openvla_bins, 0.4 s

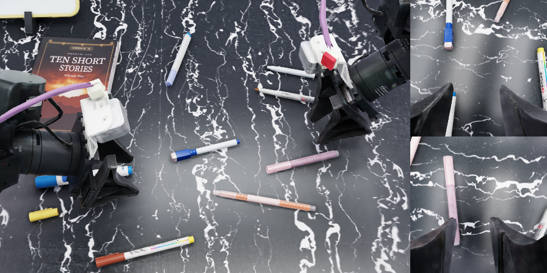R 174 -18 778, -76 48 44, -20 -81 55, 36. L -109 50 721, 86 7 50, 25 80 -54, 52. Camera 701, 1 -54 -84

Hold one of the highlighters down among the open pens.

128 139 125 128 124 122 105 144 131 127 127 131 135 150
